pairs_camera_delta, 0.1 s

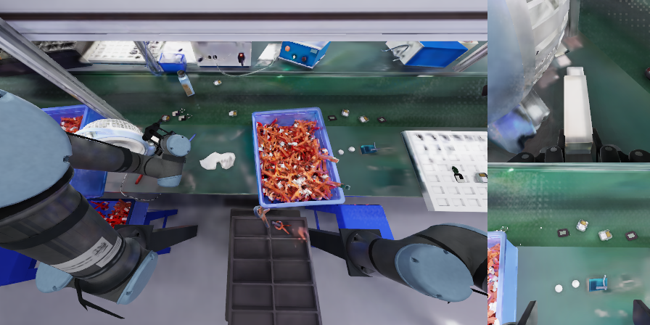R 545 -150 284, 3 -13 99, 100 -1 -3, 88. L -425 -105 711, -65 -15 75, 49 -84 26, 26. Camera 648, -1 -37 -93

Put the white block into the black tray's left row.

L: position x=+21 y=-10 z=-22 rotation rx=-0.5 ry=+1.7 rz=+3.3 grip=-26
